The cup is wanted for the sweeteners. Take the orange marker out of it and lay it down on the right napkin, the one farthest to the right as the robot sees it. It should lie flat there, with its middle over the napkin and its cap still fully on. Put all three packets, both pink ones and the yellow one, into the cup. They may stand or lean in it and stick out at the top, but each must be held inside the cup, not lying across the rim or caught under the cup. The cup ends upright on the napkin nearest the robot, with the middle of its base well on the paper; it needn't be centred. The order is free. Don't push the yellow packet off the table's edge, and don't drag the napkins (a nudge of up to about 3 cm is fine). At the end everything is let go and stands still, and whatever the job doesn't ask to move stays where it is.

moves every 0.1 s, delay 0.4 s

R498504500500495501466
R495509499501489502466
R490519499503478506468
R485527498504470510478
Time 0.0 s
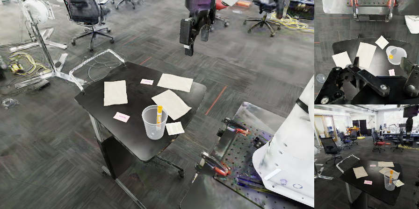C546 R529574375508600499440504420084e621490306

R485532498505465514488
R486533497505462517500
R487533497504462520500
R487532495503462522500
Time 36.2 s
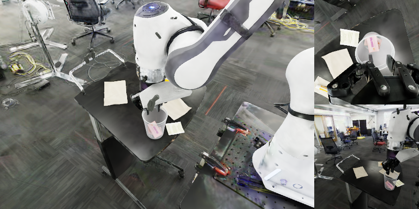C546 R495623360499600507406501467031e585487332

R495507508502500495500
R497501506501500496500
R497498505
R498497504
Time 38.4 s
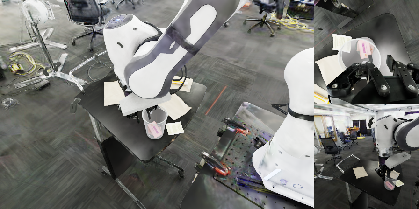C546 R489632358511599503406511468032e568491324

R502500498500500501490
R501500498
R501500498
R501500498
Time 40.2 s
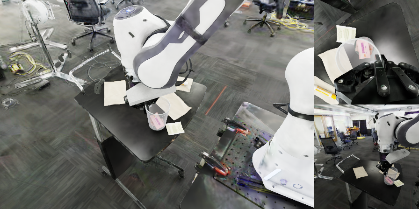C546 R491629365507600504406508468004e572490327

R520503546
R512506535
R503505522
R498504515
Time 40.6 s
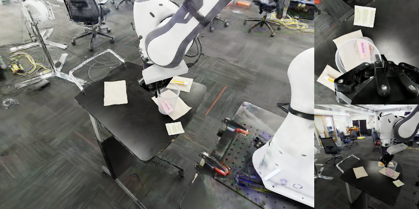C546 R502627386507600503405507469004e576489332

R496502511
R495500511
R494499510
R494498510
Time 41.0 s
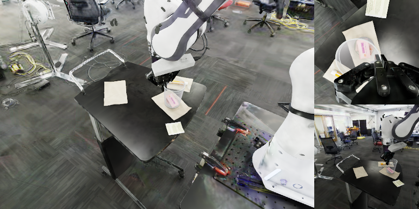C546 R508628394507600502406507468004e575489334

R495499510
R497499508
R499500504
hold
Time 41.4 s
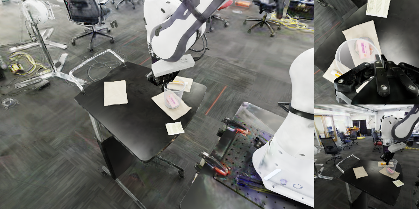C546 R508629394507600502406508468004e574490334

R500499498
R501499497
R501499497
R502499498
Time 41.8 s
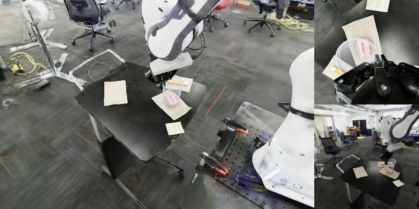C546 R507628397508600504406508468004e572491334

R501499498
R501499499
R500498499
R500498499
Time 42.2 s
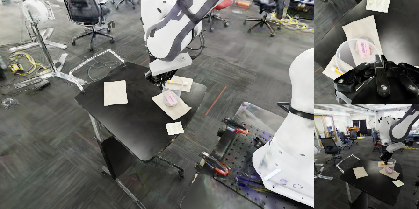C546 R506629397508600504406509467004e571491333

R500498499
R500504498
R500509498
R500512499
R501515499
R501513500
R500511501
R499509502
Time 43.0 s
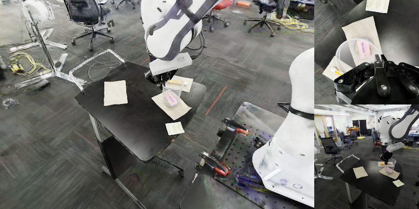C546 R506629397508600502406509468004e571491333

R498507502
R498507502502499501526
R498507503502499501526
R499507502501499501525
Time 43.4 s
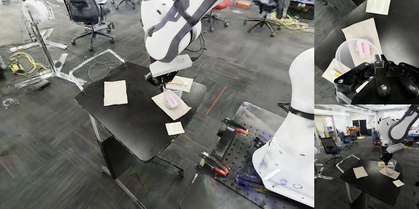C546 R507630396509600501406509468004e570491333

R501505502501500500516
R502503501500500500506
R502501501
hold
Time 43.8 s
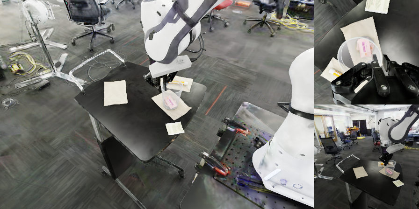C546 R506631396509600502406509468014e569491333

hold
hold
R499499498
R499499498
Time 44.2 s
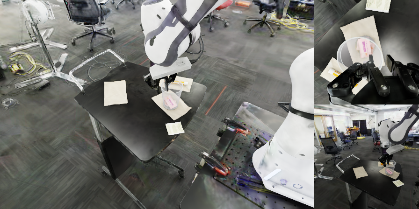C546 R507633397509600503406509467030e568492333

R500499499
R499490499
R499481499
R498475499
R499471499
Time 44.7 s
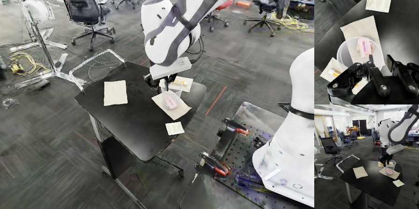C546 R507633397509600503406509467030e568492333

R501476499
R503483499
R504489499501502497500
R504493499501502497500
R504495499501502497500
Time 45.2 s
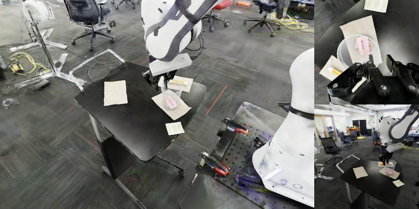C546 R505628397506600503406507466030e571491334

R504495499501502497500
R503495499
R501495500
R500496501
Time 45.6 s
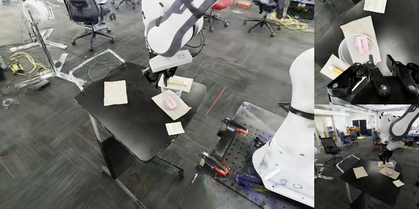C546 R505626397506600502406506466030e574490334

R500498501
hold
hold
hold
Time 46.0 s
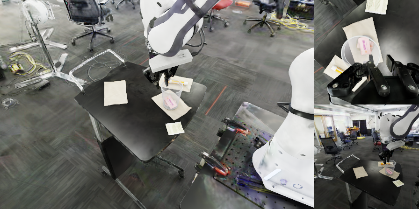C546 R506625396508600503406509467030e575490334

hold
R501496495498495499500
R503492489495490498500
R505490477490480497500
R507490467485472496500
R508494461483467494500
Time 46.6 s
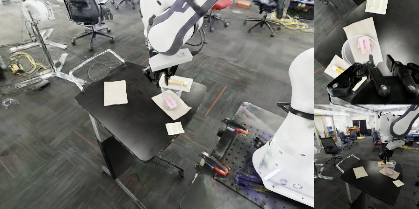C546 R506625396508600503406509468030e576489334

R507499459481465493500
R505505460481464491540
R504510463482464490540
R503516467484464488540
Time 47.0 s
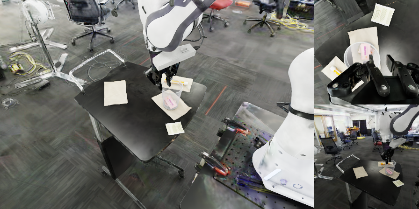C546 R509622390514599496414511450030e577489334

R502522471486464486531
R501528474487464484521
R500533477489464482512
R499538481491464481500
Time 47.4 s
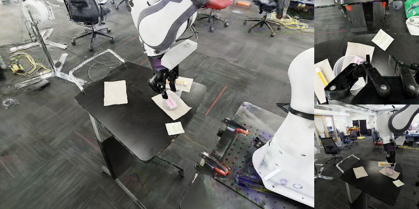C546 R513622378528595486438506422046e576489333

R499542484492464480500
R499546490495465479500
R499548495496466480500
R498543500498473484500e451538485
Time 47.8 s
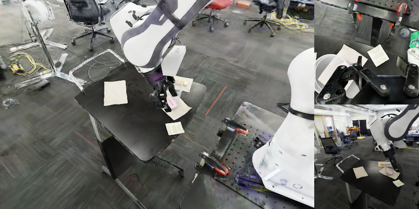C546 R515626369547588488470503405072e565493328

R498536502498479487500e461532490
R498524504497488492500
R498515504496493495500
R498509504496497498500
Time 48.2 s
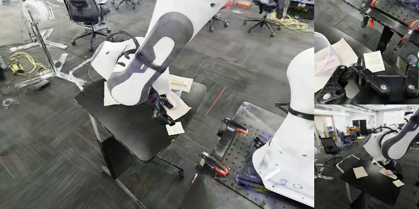C546 R515636364563578502501502400072e551500322

R498507503496498499500
R499507502496499499500
R500507501496499499500
R500507500497499499500
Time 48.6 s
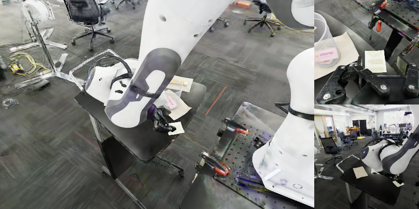C546 R515643364569571514517502402072e543507319

R500506499
R499505498
R499503498
R499501499
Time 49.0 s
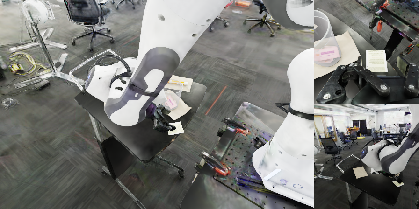C546 R515643365569571513518500402072e542507319

hold
hold
hold
hold
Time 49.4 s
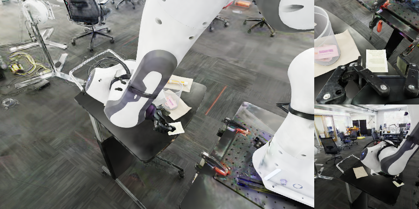C546 R515645365570570513519499402072e541508320

R500508499
R499516499
R498525499
R497532500
R497530501
R497526501
R496517501
R496510500
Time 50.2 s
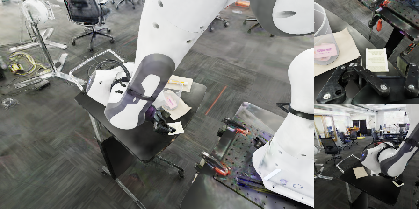C546 R515648365570570512519499402072e540510320

R496506499
R496504499
R497504499499500502460
R497504499499500502460
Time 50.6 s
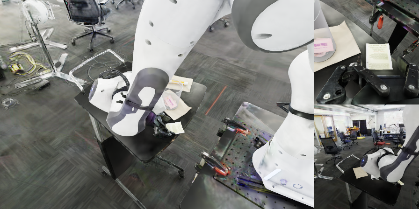C546 R515654365571570513519499402072e536514320

R498504499500500501460
R499503499500500501460
R500502499500500501460
R500502499500500501460
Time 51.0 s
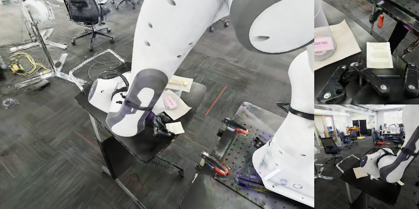C546 R515654365570570513519499402065e536515320

R500502499500500500460
R500502499
R500502499
hold
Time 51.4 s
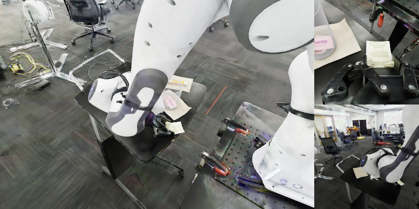C546 R514655365570570512519499402054e536514320

hold
R500490499
R500478500
R500452502
R501426505
R503404514499497506490
R505392521498495513490
R511395526494491523490
R519402528491489530490
